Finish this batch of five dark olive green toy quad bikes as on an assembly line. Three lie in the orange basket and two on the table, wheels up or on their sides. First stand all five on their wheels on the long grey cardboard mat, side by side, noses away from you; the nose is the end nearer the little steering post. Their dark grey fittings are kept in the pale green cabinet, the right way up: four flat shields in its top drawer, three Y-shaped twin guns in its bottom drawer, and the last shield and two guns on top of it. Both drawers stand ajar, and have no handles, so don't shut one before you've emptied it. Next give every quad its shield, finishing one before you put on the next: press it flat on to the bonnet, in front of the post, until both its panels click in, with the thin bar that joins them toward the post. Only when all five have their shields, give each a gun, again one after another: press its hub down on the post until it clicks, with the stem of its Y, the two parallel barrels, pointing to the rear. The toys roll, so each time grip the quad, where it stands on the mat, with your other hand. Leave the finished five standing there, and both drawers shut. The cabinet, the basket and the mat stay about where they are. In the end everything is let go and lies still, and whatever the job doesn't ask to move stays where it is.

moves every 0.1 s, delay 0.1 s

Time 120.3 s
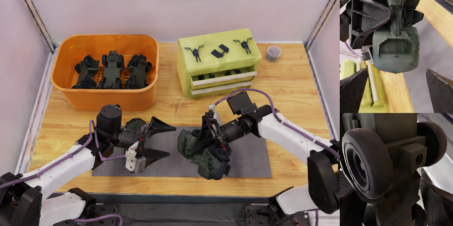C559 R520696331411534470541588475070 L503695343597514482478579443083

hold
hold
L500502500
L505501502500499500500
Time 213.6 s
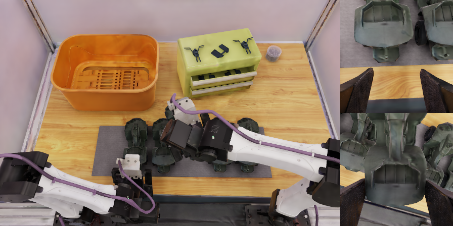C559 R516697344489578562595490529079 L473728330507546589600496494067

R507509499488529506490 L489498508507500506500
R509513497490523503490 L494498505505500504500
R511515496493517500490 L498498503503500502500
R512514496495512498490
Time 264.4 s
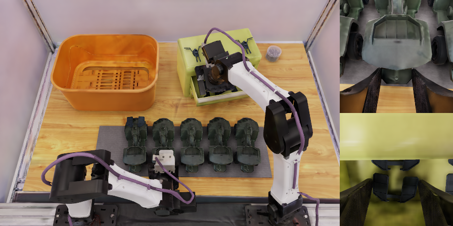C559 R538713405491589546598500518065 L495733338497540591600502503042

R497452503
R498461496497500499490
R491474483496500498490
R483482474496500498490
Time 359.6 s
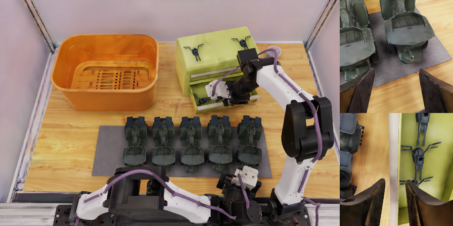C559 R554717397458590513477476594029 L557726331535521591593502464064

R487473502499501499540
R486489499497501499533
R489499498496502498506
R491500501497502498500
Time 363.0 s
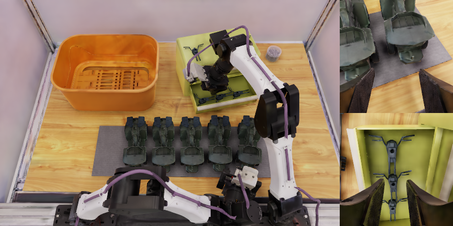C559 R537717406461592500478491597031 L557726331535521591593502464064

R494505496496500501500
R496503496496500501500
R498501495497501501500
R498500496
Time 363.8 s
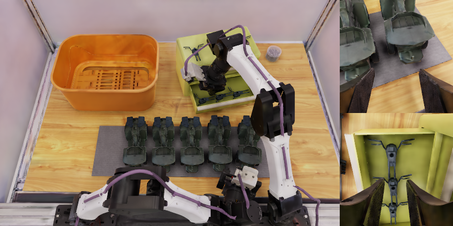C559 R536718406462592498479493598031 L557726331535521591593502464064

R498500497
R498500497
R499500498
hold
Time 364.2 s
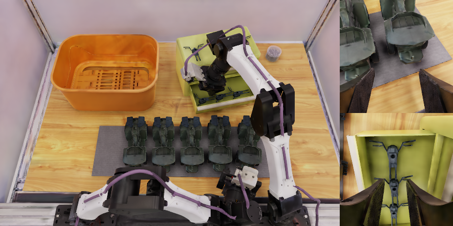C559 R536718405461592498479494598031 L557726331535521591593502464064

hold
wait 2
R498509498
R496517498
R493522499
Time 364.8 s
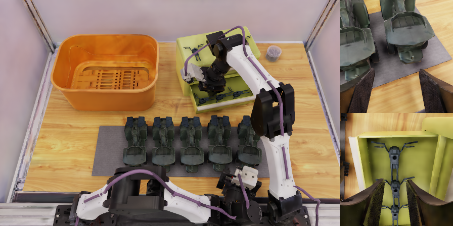C559 R536720404461592495479496598031 L557726331535521591593502464064

R491517505504500501500
R492508510506500502500
R493505511506501502500
R494503511506501502500
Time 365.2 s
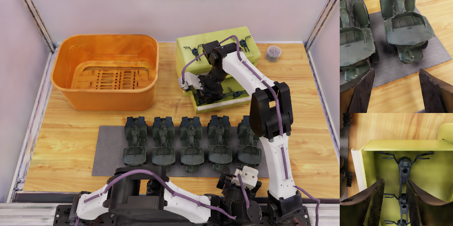C559 R534728402462592492479499598031 L557726331535521591593502464064

R494504510505501502500
R495502508505500501500
R495502508505500501500
R494505507505500501500
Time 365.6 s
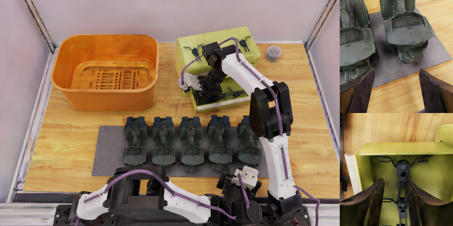C559 R533729403462592494479498598031 L557726331535521591593502464064

R494507505504500501500
R494509504503500500500
R495509503
R495509502
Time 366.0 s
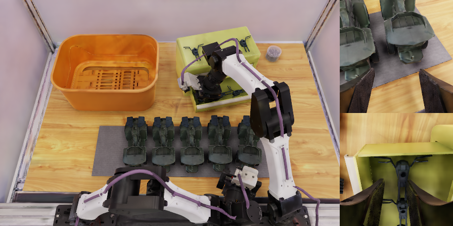C559 R533730404460592497480495598031 L557726331535521591593502464064

R496509500
R496509499
R497509499
R497509499
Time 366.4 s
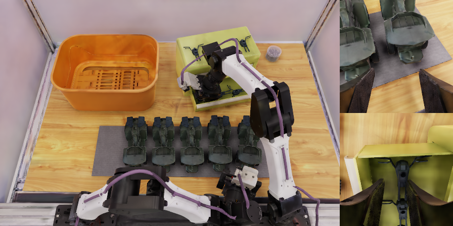C559 R533730405460592498480493598031 L557726331535521591593502464064

R498508498
R498508497
R499508497
R499508496
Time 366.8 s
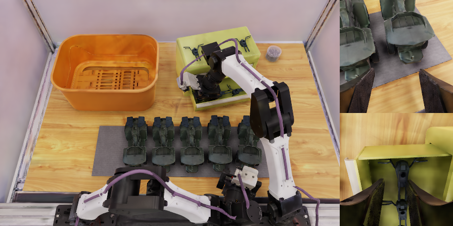C559 R532730405460592499480492598031 L557726331535521591593502464064

R500508496
R500508496
R500508495
R500508495
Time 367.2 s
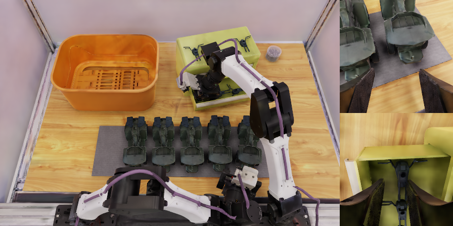C559 R532730405460592500480492598031 L557726331535521591593502464064

R502502495497499499500
R503497495497499499500
R504494494497499499500
R505491494
R506490491
R506490488
R507490485
R507491483
R506491488
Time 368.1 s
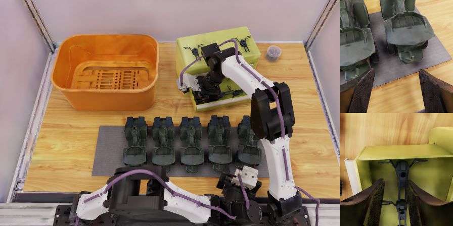C559 R533730402461592498479494598031 L557726331535521591593502464064

R505491494
R505491498
R505491498
R505491498
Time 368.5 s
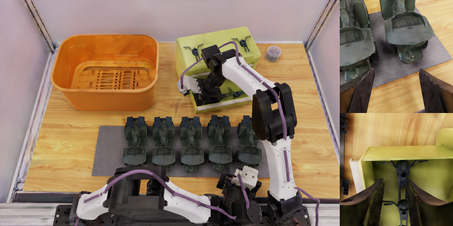C559 R533730401461592497479494598031 L557726331535521591593502464064

R505491498
R504491498
R504491499
R503491502
R503491505
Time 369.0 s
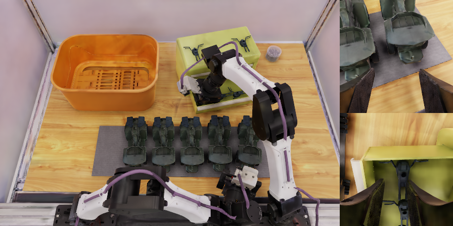C559 R533729401461592497479494597030 L557726331535521591593502464064

R502491508
R500492511
R498494515
R496499519
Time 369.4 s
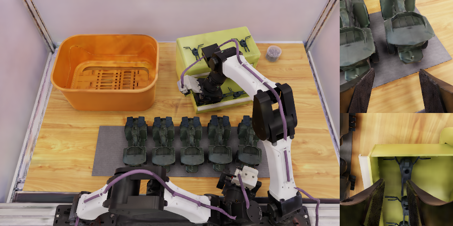C559 R533727399462592495478496597030 L557726331535521591593502464064

R496503518
R497506516
R498505515
R498503516503501502500
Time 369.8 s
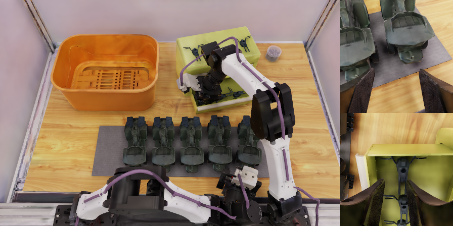C559 R533726400463593494478497598030 L557726331535521591593502464064

R497503517504501502500
R497503517504501502500
R498503514503501502500
R499502512503501502500
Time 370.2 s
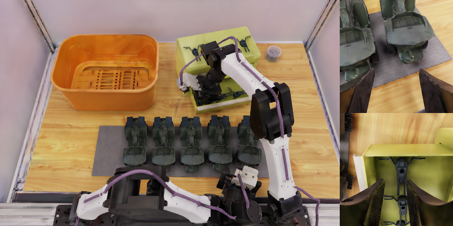C559 R533727402462592494478497598030 L557726331535521591593502464064

R499500509503500502500
R498498506
R497498503
R498499501
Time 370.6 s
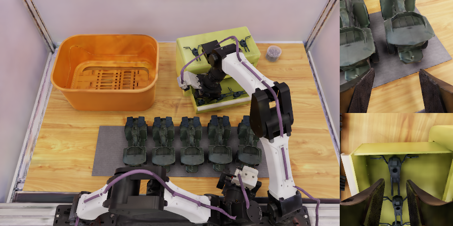C559 R533727404461592497479495598030 L557726331535521591593502464064

hold
hold
R500501498
R500501498
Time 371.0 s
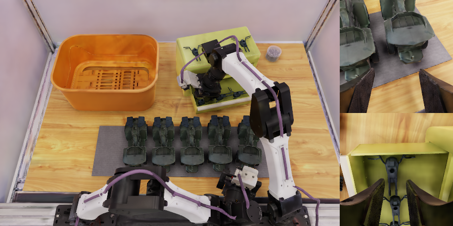C559 R532727404460592497479494598030 L557726331535521591593502464064

R500501498
R500501498
R501501498
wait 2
R499503497499500500505
R497506496498499501505
R495508495497499502500
R495510495496499502500
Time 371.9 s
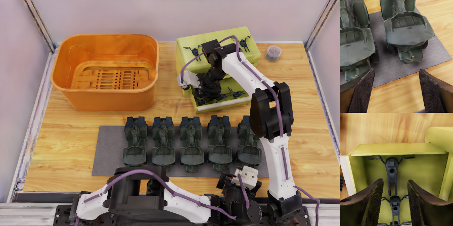C559 R532727404460591497478494597034 L557726331535521591593502464064

R496511495496499502500
R495512495496498502500
R495511495497498502500
R495509496497498502500
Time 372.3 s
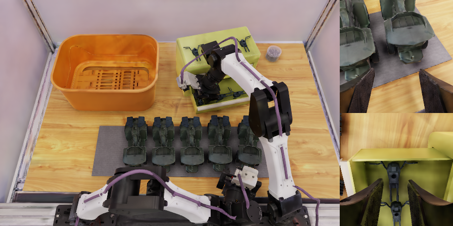C559 R531729403458591494478496597034 L557726331535521591593502464064

R497508496
R498507497
R498506497
R499504498
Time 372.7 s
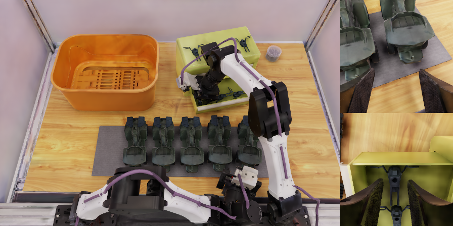C559 R530730403457590493477497597034 L557726331535521591593502464064

R499504498
R499504498
R500503498
R500502498
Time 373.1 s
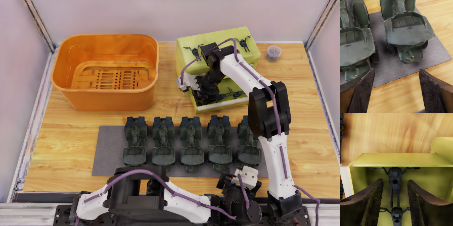C559 R530731403457590492477498597034 L557726331535521591593502464064

R500501499
hold
hold
hold
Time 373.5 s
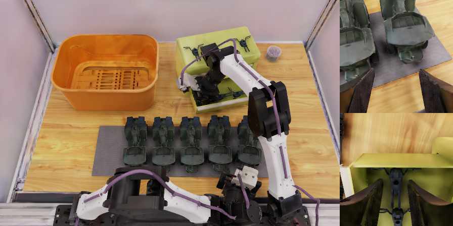C559 R530731403457590491477498597034 L557726331535521591593502464064

R500500500500500500466
R500500500500500500466
R499500500500500500478
R499500499500500500485
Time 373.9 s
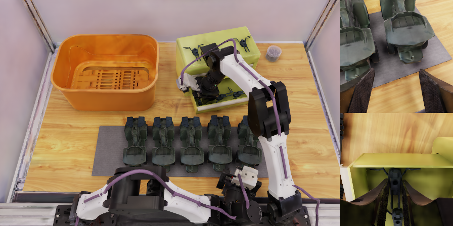C559 R530731403457590491476498597016 L557726331535521591593502464064

R500500500500500500485
R500499500500500500485
R501486499
R503473498
R505460498
R506449498
R512446494501502501490
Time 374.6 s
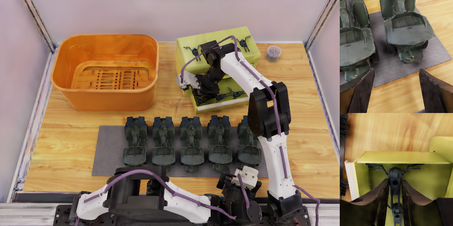C559 R530724404456590492476496597017 L557726331535521591593502464064

R518448489501504501490
R528452481502509502490
R536447480505514504490
R532450483507514505490
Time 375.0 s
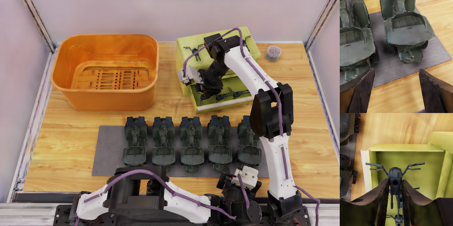C559 R535717398457590491480500598017 L557726331535521591593502464064

R529453489510518506490
R527463491510522506490
R528475487507527505490
R527474489507530505490
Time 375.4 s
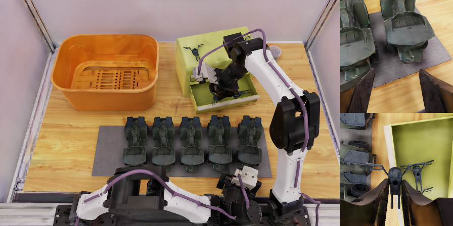C559 R544709391453588502496496600017 L557726331535521591593502464064

R524474495508532505490
R522476498508532504490
R521482499506533502490
R521485499505534501490
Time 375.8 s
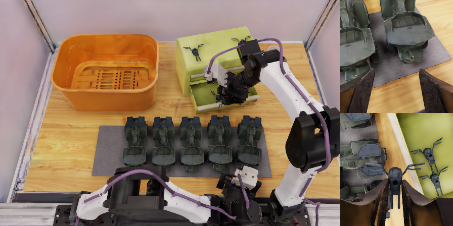C559 R549705386452586516522494597017 L557726331535521591593502464064

R521487499505535500490
R521488499504535500490
R520487500504536499490 L508502504504498499500
R519488500504536499490 L515504508508495498500
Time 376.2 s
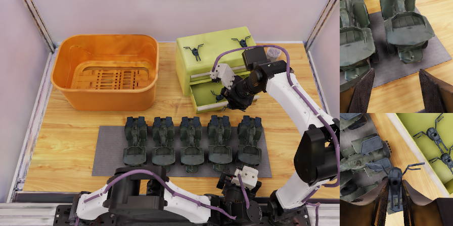C559 R553705382458587526547496588017 L557726331535521591593502464064

R519490499504536499490 L515504508507495498500
R518491498504535499490 L511499506505496497500
R516490498504535500490 L506490505503497497500
R515490498504535500490 L506484504502498495500
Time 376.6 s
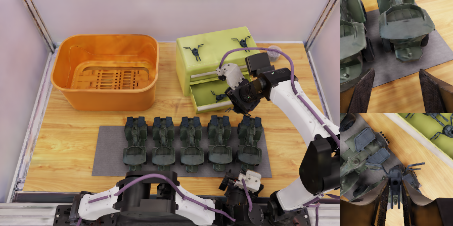C559 R558706379469589534571497571017 L560731332533517593594505466064

R515491498504535500490 L505486504502498496500
R516492497504535499490 L505487504501499497500
R516492496504535499490 L504489503501499497500
R517492496504535499490 L503493502
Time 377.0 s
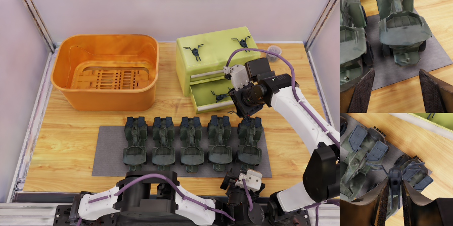C559 R560708375479590538587499549017 L561728332532515593594503467064

R518492495504535499490 L509498505504497498500
R520493494503535499490 L516503508508495497500
R521493492502535499490 L517510511507495498500
R523493489502535499490 L511520512505497501500
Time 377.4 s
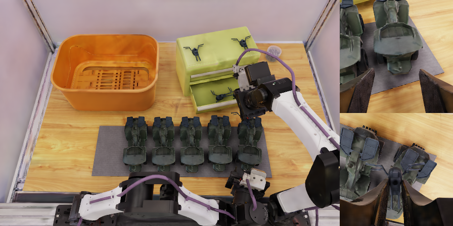C559 R563708373490591541597500523017 L566727333530508595595500470064

R524494488502533498490 L504519513502499503500
R524494488502530498490 L505512513
R523494491502526497490 L506509511
R520497495503521497490 L505511507
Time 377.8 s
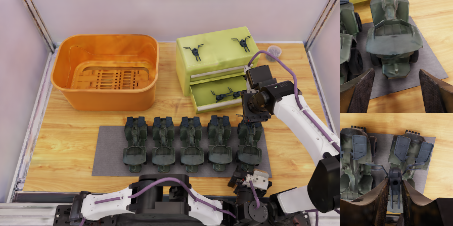C559 R566709369498592540600501502017 L567730336528507596596502472064

R518499497503517497490 L502513504
R517501498504514497490 L501512502
R516500500505513496490 L502511502
R515498502506511496490 L502511502
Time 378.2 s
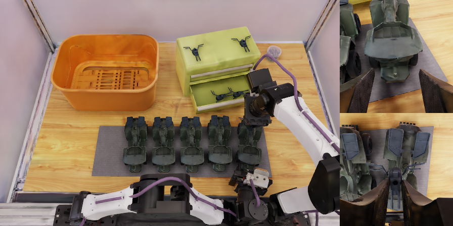C559 R568712366502593536600501491017 L567730337527506596596501473064

R514494506507509496490 L501511502
R512491508507508497490 L502510501
R511489510508507497490 L502507501
R511489510508507497490 L502504500
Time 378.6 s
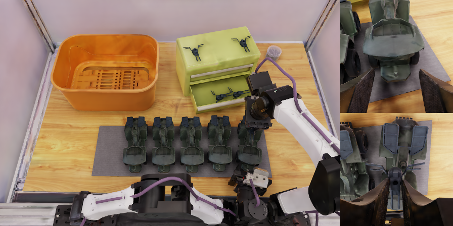C559 R568713365504593535599501488017 L567732337528507596596503472064

R511489509508507497490 L501502499
R510490508507506497490
R508493506505504497490
R505497504502502498490
